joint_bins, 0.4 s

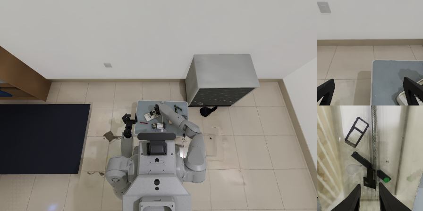R joints -37 -18 69 63 39 -15 66, 553 -13 27, 1 3 -100, 88 47 3, 24. L joints -30 3 3 -125 4 27 1, 447 249 283, 93 0 -37, 0 -100 0, 89. Camera 56 -3 1558, 36 -1 -93, 0 -100 1

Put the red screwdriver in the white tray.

127 119 121 145 117 130 138 68 133 138 130 130 135 154 144 253
